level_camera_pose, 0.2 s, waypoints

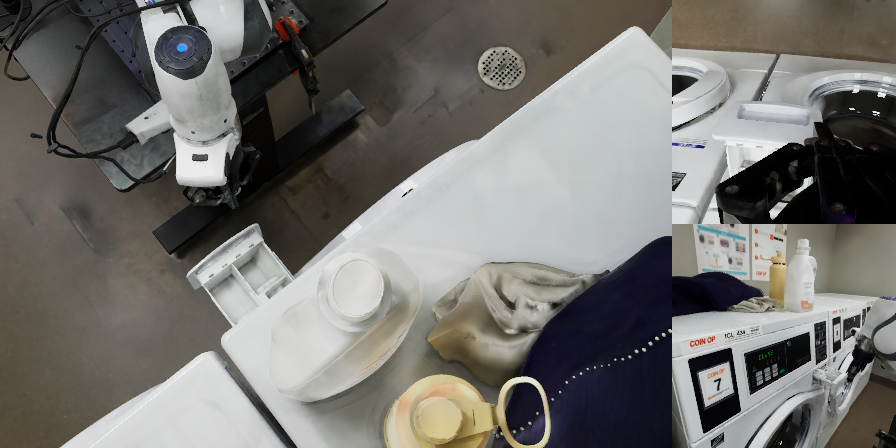R -160 1295 398, 6 97 -24, 75 12 66, 0. Camera 1065, 0 96 27, 100 0 0
R460824350506597476575512566000

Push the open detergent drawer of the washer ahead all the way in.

R454831344504595470576516563000
